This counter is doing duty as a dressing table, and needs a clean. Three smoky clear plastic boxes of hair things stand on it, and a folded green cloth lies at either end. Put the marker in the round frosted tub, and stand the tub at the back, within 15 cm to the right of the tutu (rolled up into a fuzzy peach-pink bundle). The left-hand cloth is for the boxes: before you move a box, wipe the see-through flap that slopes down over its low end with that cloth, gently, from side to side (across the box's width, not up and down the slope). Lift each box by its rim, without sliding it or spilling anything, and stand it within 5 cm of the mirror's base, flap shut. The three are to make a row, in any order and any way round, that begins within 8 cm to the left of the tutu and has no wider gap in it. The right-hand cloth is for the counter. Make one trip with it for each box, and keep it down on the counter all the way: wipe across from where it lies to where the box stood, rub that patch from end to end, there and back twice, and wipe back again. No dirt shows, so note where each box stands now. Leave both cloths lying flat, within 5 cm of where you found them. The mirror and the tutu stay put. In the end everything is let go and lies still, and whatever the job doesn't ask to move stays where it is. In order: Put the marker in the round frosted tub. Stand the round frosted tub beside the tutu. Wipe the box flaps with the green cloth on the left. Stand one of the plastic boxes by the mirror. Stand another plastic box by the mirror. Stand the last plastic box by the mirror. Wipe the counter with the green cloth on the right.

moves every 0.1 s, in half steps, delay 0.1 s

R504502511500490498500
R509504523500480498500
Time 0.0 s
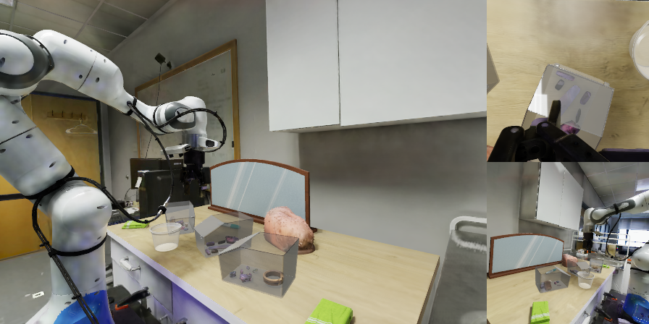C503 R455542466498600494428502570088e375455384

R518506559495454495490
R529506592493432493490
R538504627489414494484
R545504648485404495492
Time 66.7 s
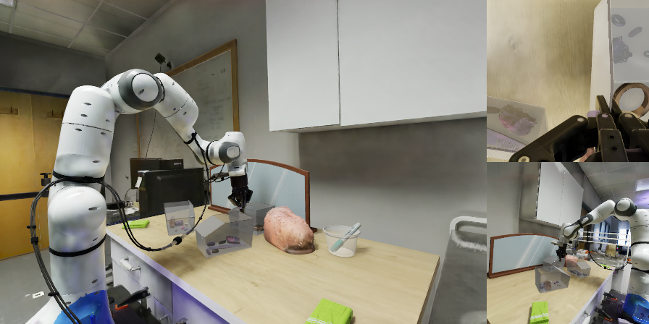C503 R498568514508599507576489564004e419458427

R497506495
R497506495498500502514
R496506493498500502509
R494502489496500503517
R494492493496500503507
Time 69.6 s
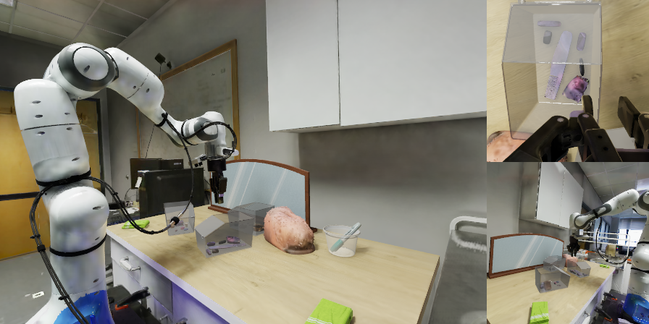C503 R475550489505599491457510590032e396451408

R501498506
R501502506
R501502506
R501504506
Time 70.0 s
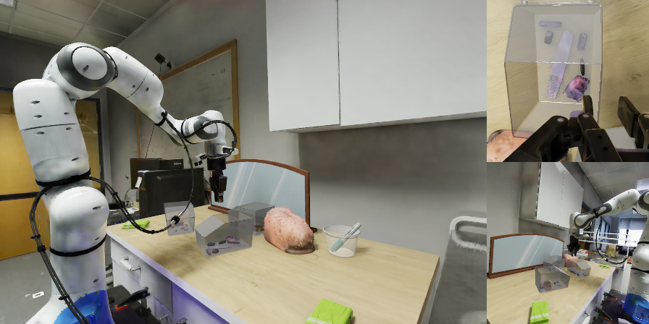C503 R475550489505599491457510590032e395451408

R501504506
R501504506
R501504504
R501504504
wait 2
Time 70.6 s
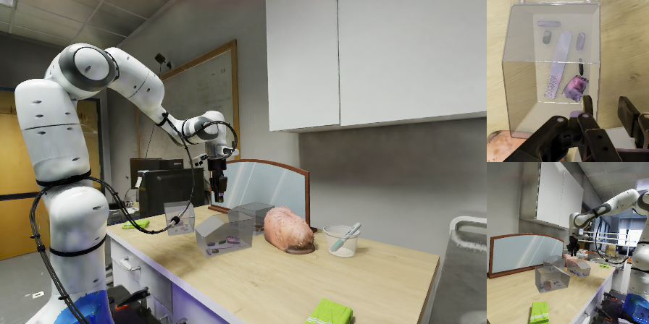C503 R475550489504599491457510590032e396451408

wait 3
R505504503504500497500
R510510508505500495500
R512540508505500495500
R513568505505500495500
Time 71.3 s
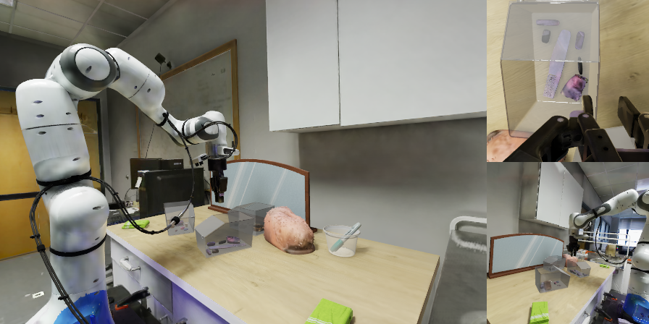C503 R476551490504600492457510590032e397451409

R509590496
R505600487500500498500
R502586481
R500566480498502498500
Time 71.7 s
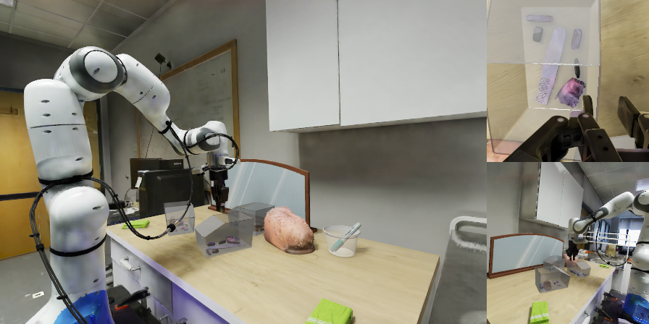C503 R476563490503600492457509590032e400451412

R500542482
R503524485
R504514489501500494500
R506510491501500494500
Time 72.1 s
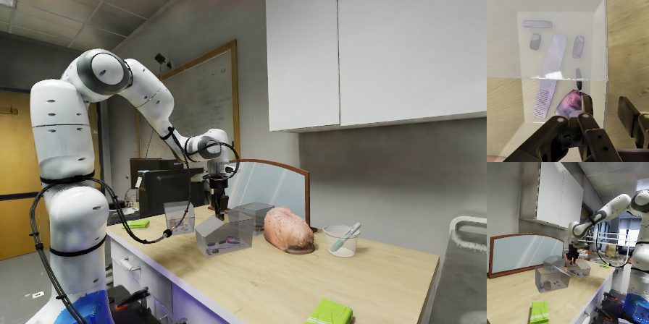C503 R475568489501600491457509590032e402452413

R506508491501500494488
R506510491501500494488
R506510491501500494471
R504510491501500494480
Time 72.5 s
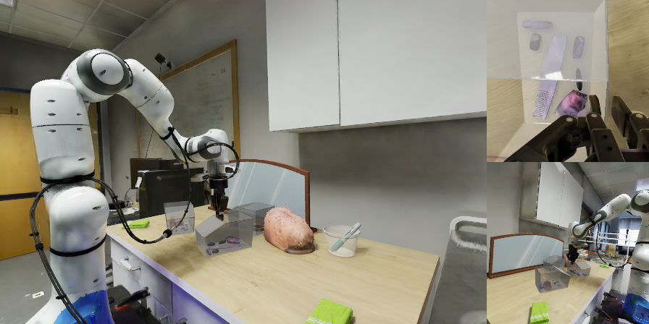C503 R475568489501600491457509590019e402452413

R501508487499502494481
R497504484497502496491
R490484482496502501500
R487466476494502501500
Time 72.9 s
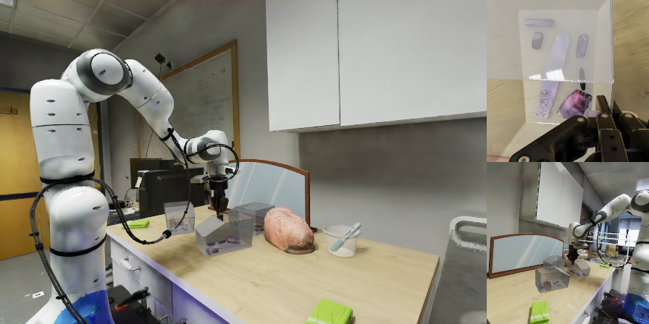C503 R476569488503600491456509589004e402452413

R484428473493504504500
R484390473493504504496
R489350488496498501496
R492328502500494500496
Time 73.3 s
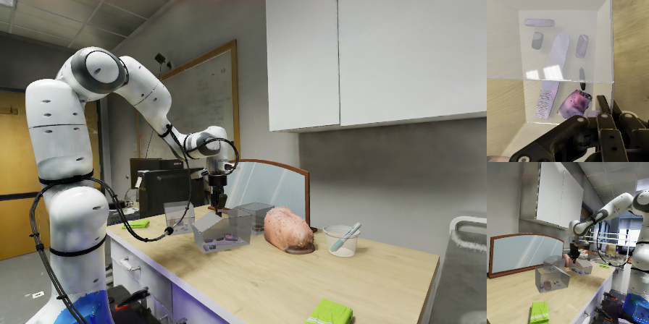C503 R474563486501599488457512590004e399451411

R491332535504474501496
R487344564507456503496
R477380597507436505496
R473408618507424507496
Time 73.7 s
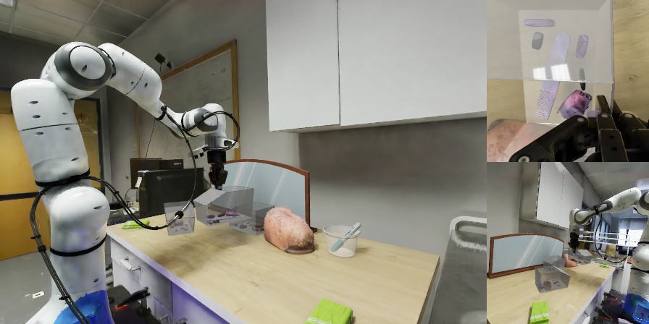C503 R474538491505599491443511582004e395451408

R469440629504416507496
R470460633502414508496
R471474635500412508496
R471480635500412508496
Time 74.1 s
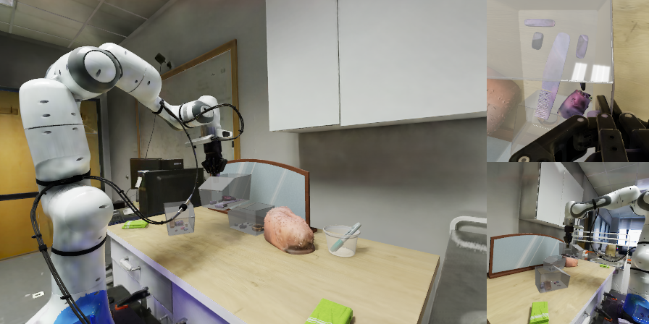C503 R470532506508600495417509556004e397451411

R473484634499412506496
R473484634499410506496
R473486634501410504496
R473486636500410502496
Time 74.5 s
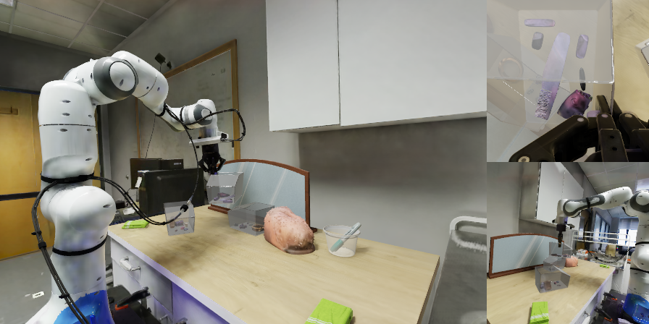C503 R465532526508600499401508509004e404453422

R476490640502410500496
R479494643503410495496
R483508646505412493496
R484520648507416493496
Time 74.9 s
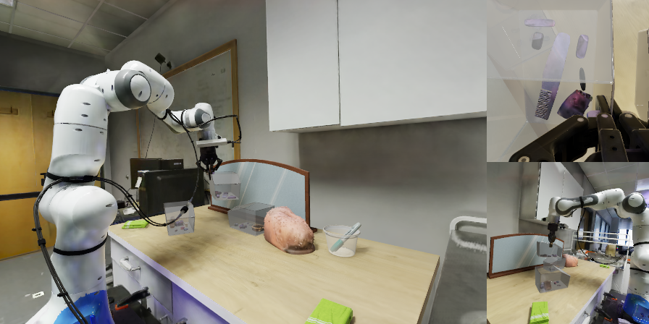C503 R461534544508600503407509465004e409457432

R486546631507430494496
R491568614507444494496
R496590580505464497496
R499604553504478497496
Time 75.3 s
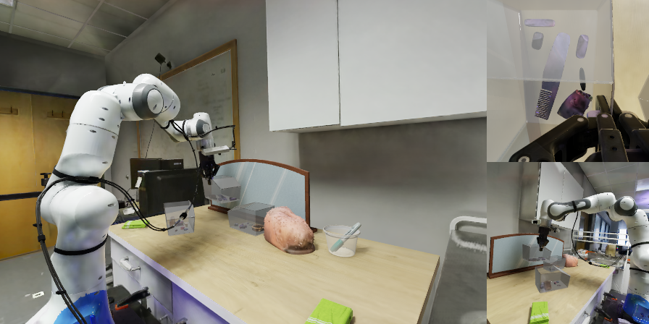C503 R458545559509599508421512440004e413463441

R498604529502488500496
R497602513500492500496
R495582503500494500496
R494562499500494498496
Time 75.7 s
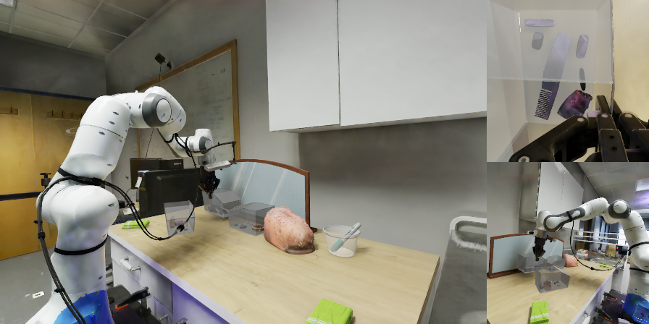C503 R458562562507599507423510437004e416466446

R495536497500496498496
R496516499
R500500500500500500495
hold
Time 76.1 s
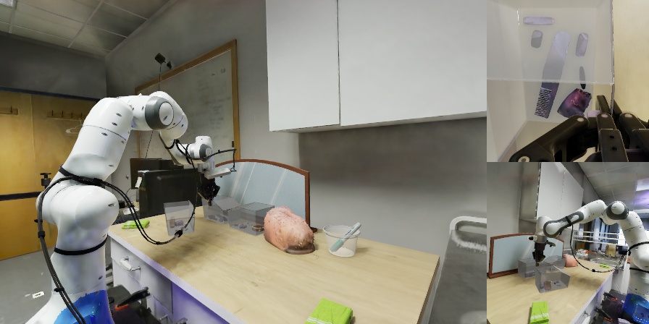C503 R458569561507600506424509436004e417468448

hold
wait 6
R500500500500500500514
R500502498500500500511
R497496495498500500517
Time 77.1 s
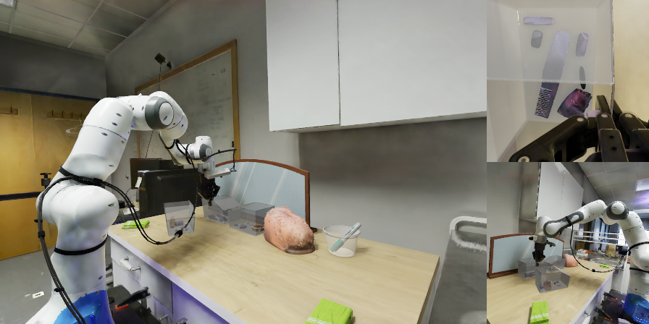C503 R458569561507600506424509436010e417468448

R494492491496500503507
R487460486496502503505
R482428481495504505500
R459396468494516511500
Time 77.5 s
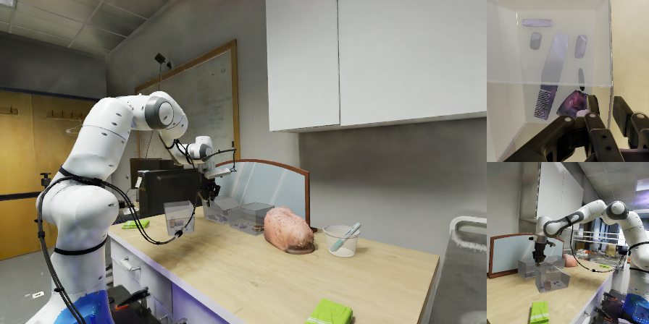C503 R458568560507600505423508436022e416467447

R436374456496526519500
R406392430493542524510
R387418407487554527510
R399456405486548521508
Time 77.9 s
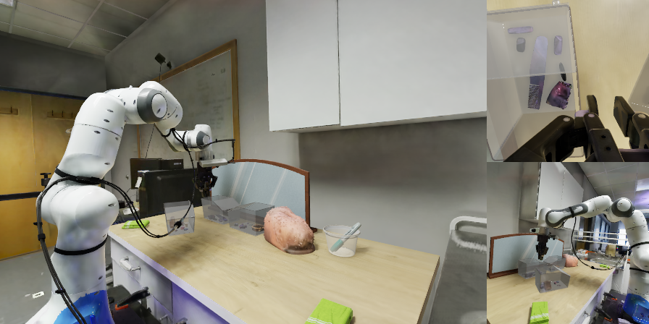C503 R451554554499600502415500447028e413463442

R416482411487540515500
R444496436492526510500
R463498459495514505500
R474496475497508505500
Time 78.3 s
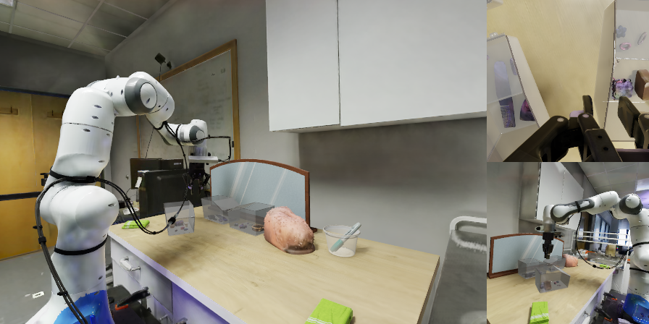C503 R441551544493600497407492464032e409458435

R479492486499506504500
R481490490499506504500
R482488491
R486488491
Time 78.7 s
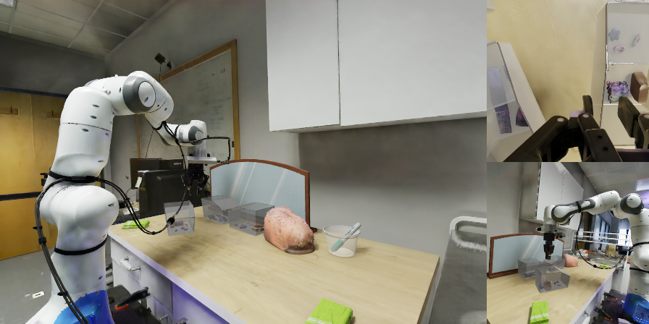C503 R440552543492600497407491465032e408458434

R488492492
R493496495
R496500499
hold
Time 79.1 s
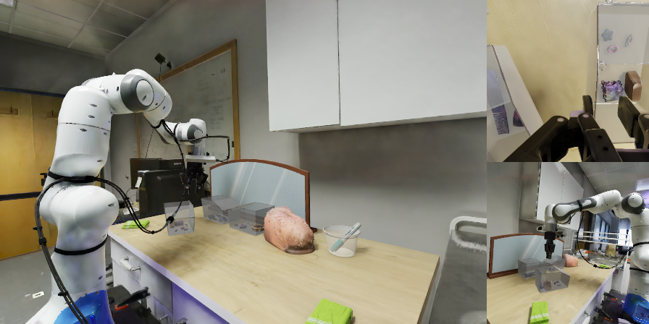C503 R438550542491600496406490467032e407457433

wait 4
R502506510504498499500
R505514515505500497500
R503542516505500497500
R501568516505500497500
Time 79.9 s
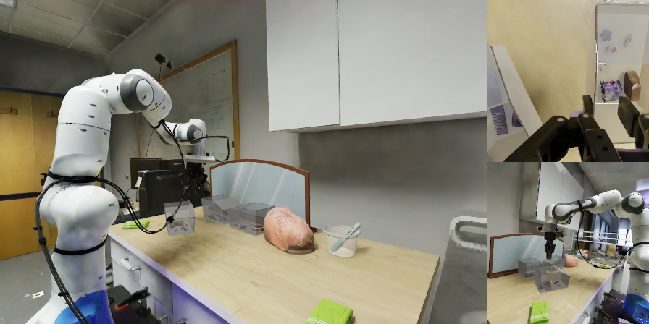C503 R438551542491600497406491466032e407457433

R498588511
R497598505502500498500
R498584502500498498500
R500568500
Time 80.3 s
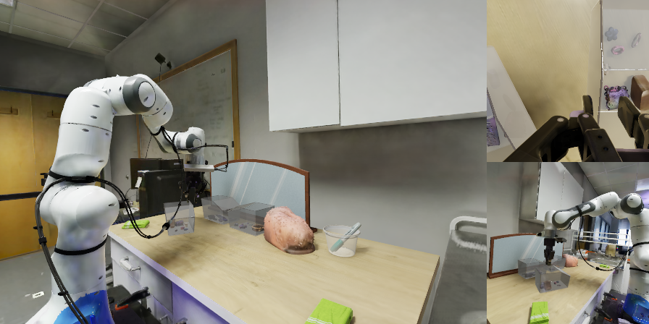C503 R437562541490599497406490467032e408458434

R503542504500498498500
R507526505
R509514506
R510510508
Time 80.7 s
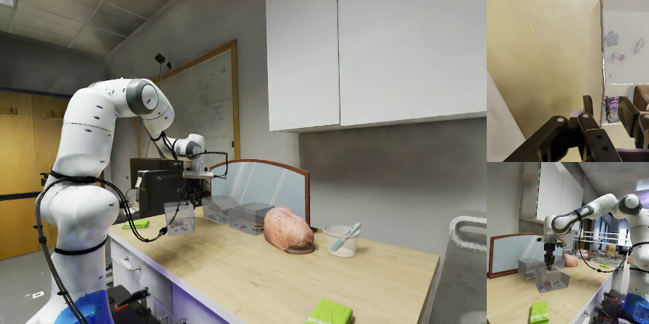C503 R435568540489599495406488467032e409459436

R510508510503500495490
R510508510503500495490
R510510510503498495471
R509510506501498496478
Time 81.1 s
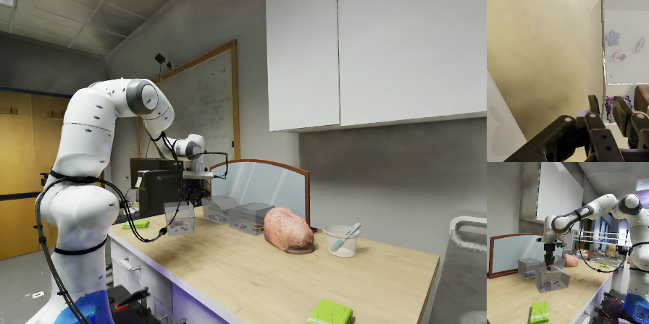C503 R436569541490599496406489467019e409459436

R506508501500498498481
R501506496498500500491
R498488490496500501500
R495470485492500502500
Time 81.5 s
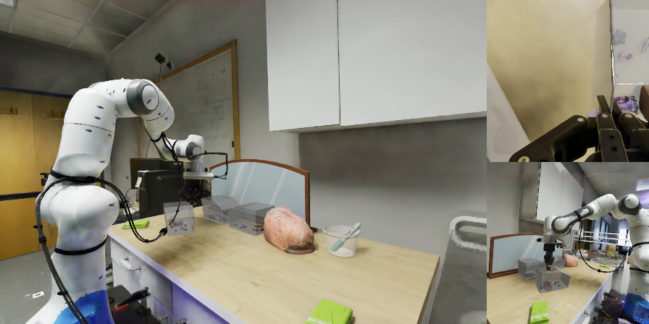C503 R436569541491599496406490466004e409459436

R494434479492500502500
R493396477490500502496
R497356484492502502496
R500332492496506501496
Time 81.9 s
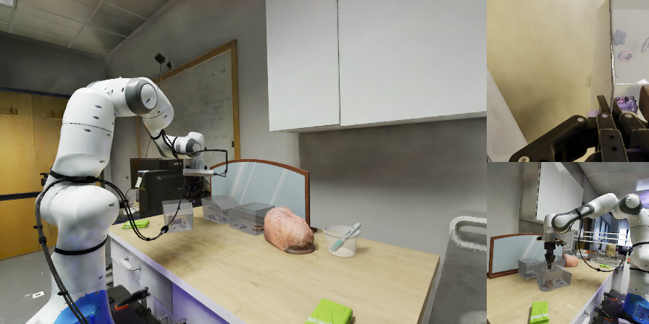C503 R436564539490599493407488466004e408458435

R504334522498522498496
R510346547499538496496
R513380581499558496496
R518412607499570496496
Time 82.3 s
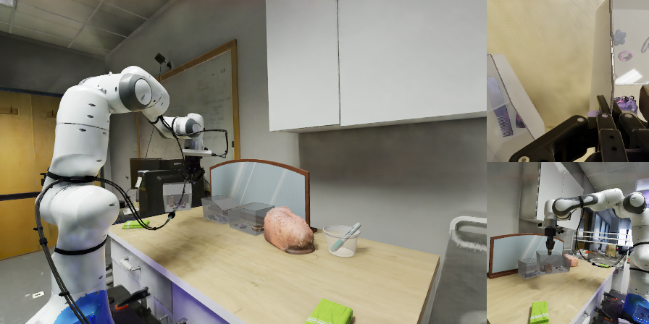C503 R436539543492600495402491482004e407458434

R522448626498578498496
R526474636498582498496
R526492638496584501496
R524500638496584501496
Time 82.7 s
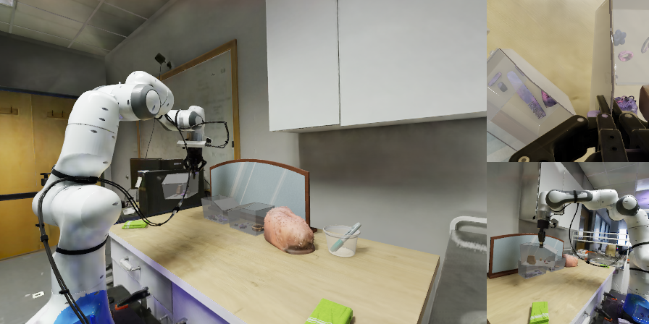C503 R438533558493600500402493518004e410463443

R526506644498584502496
R527508650502582502496
R530522647509572502496
R532534643515564501496
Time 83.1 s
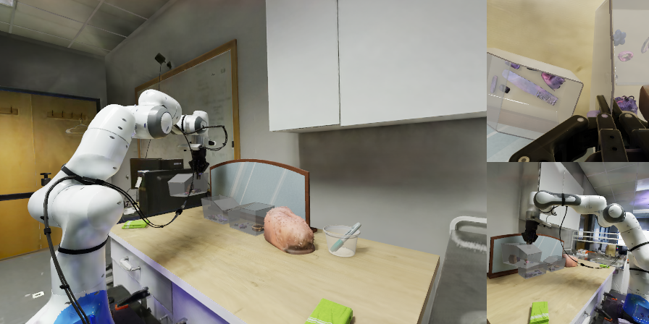C503 R441537580493600504422492562004e414478460

R529558610514544499496
R523578583514528499496
R516596546508514500496
R508606517502506502496
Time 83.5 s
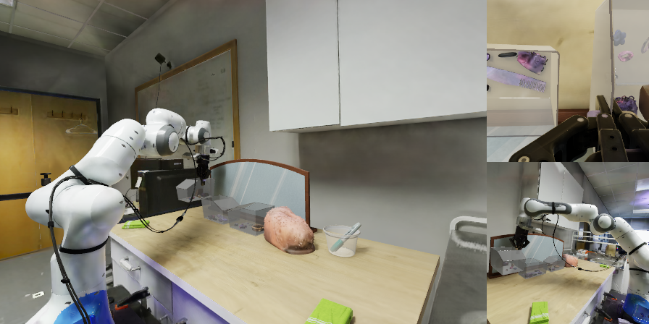C503 R444550593495599511434488574004e415490470

R503596495496504503496
R499582484495502503496
R497554484
R497534486
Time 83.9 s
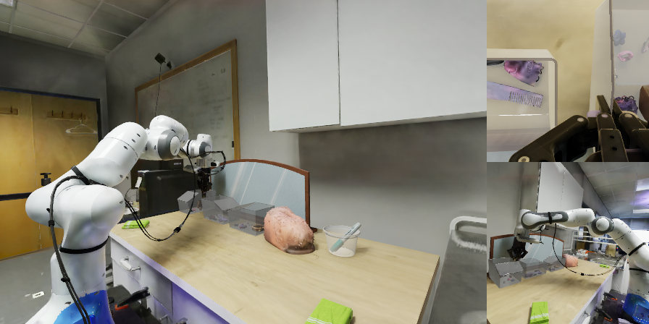C503 R444565593495599509435490575004e416492471

R498516488498500502496
R500506488
R500502488
R500502488
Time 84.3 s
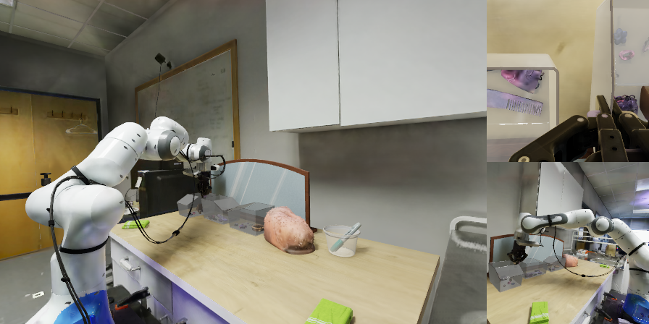C503 R444569593495600508435490575004e416492471

R500502488
R500502488
R500502488
R500502488
R500502488
R498502490
R498502492
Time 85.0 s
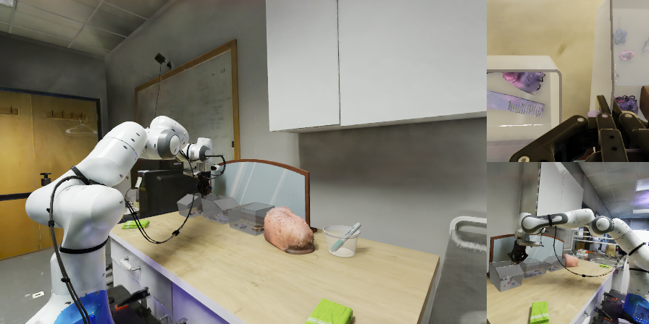C503 R444569592494599508436490576004e416492471

R499502496
hold
hold
hold
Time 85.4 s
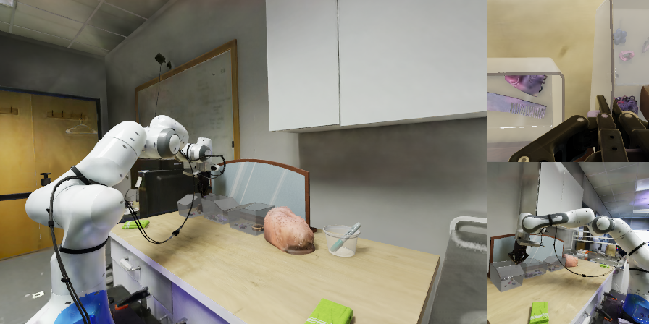C503 R444569591494599508436490576004e416491470

R500502498498498500514
R500502498498498500509
R497500495496498501517
R497490496496500501507
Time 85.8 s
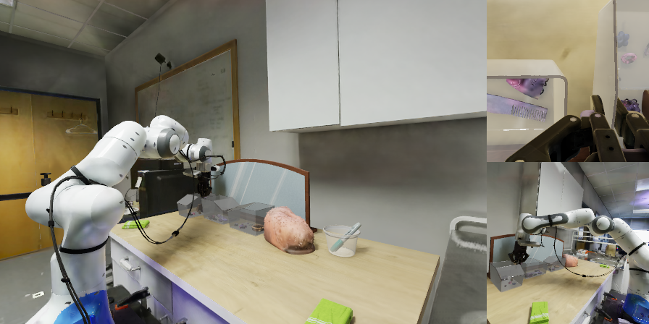C503 R444570590494600507435491575015e416491470

R500454500500500500507
R503422504
R516384497508500498500
R526358488512500498500
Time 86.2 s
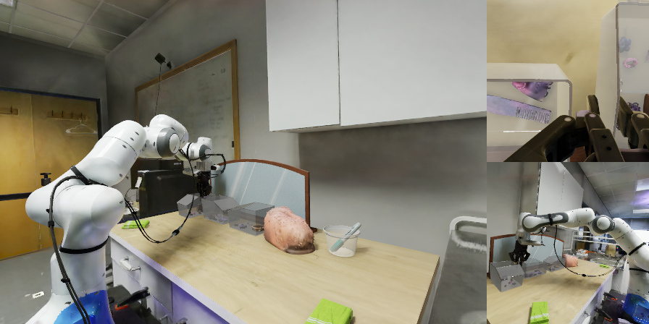C503 R444565589493600506434491575022e416488469

R545372452512500498500
R558396415510498498500
R565440370504498497509
R565470341502498498509
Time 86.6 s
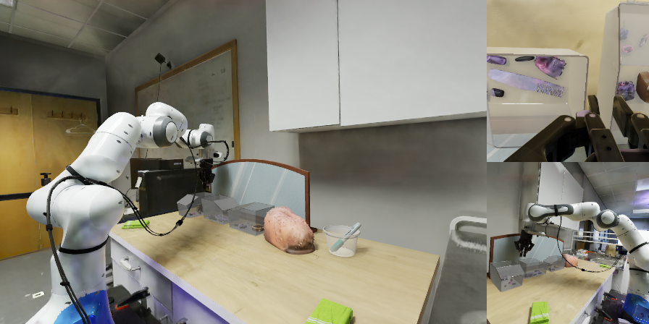C503 R451550583495599509434490574023e416480462

R560490324500496498506
R554498315
R549498314502496498507
R550494316501496496507
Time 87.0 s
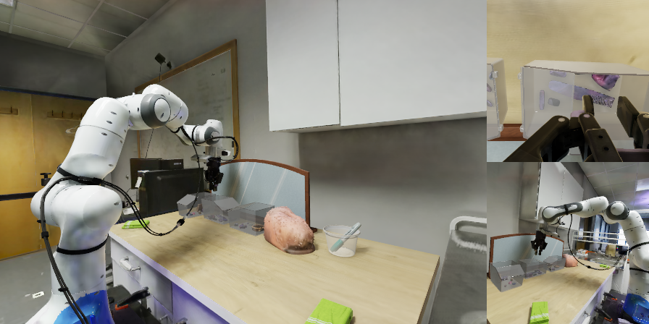C503 R464550555495600506432492573031e415465444

R549492320503494495507
R550490326503494495500
R551488332503494495507
R554488336503494495507
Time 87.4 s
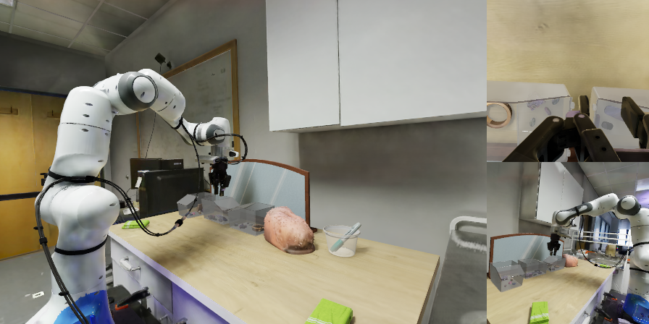C503 R472551530494600503431494572039e411457430

R557488339505494493506
R559486343505494493500
R562486344504494491508
R564486344502494489508
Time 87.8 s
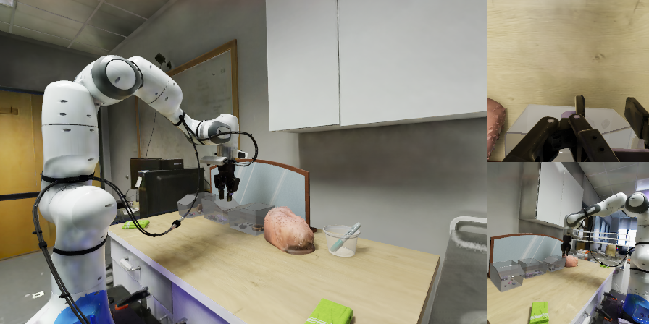C503 R482552500493600503429493570045e406453415

R568484345501494487507
R570484345500494488500
R572484346500494488507
R576484345500492488508
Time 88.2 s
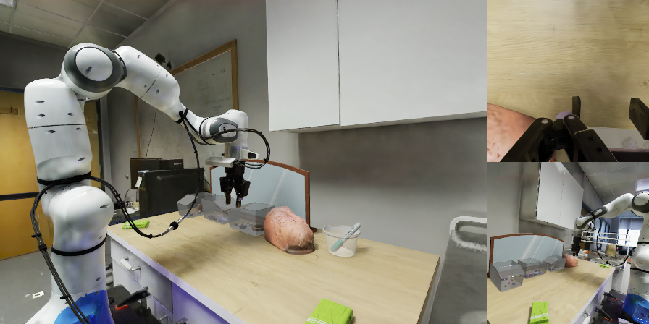C503 R490552477493600502428493569053e403451407

R577482347500492488507
R579482347500492488500
R581482348498494488507
R583482348498494488507
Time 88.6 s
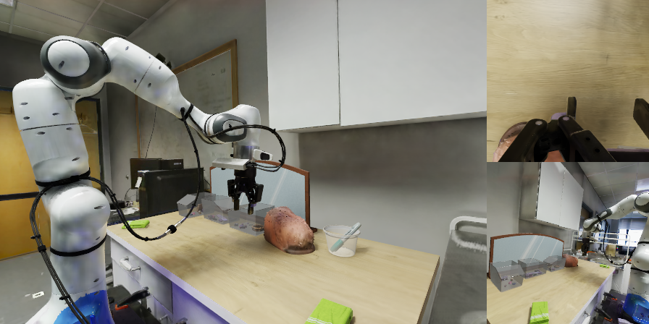C503 R500553449493600503426493567062e400451400

R585480350498494488506
R587480347498494488500
R593478348496494489508
R599476347496494489508
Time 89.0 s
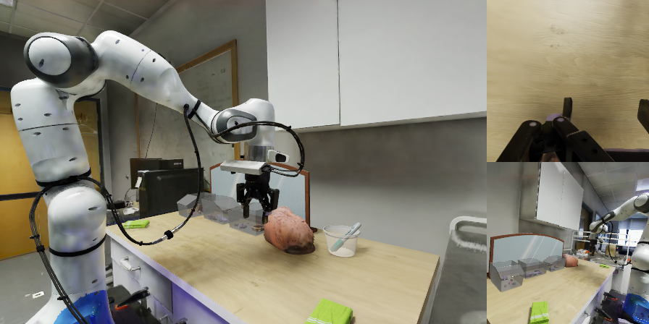C503 R508554425494600505425492566068e401451397

R607480347494496489507
R614488348494496489500
R617500353492496489512
R618510359492498489512
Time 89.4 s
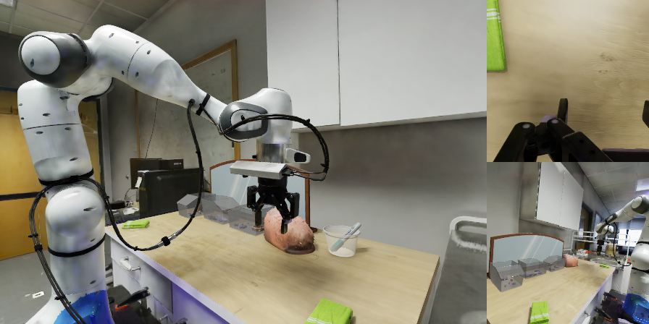C503 R517554402496600506424493564076e405452396

R615528364492498489512
R614540368490498490500
R605556376488498492500
R598566384487496495500
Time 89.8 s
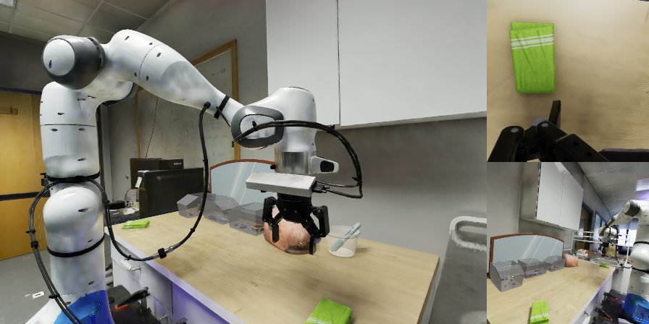C503 R526561382499600507424495564088e416454400

R583560405485496497500
R568550425485496499500
R558526453487496499500
R554504475491496496500
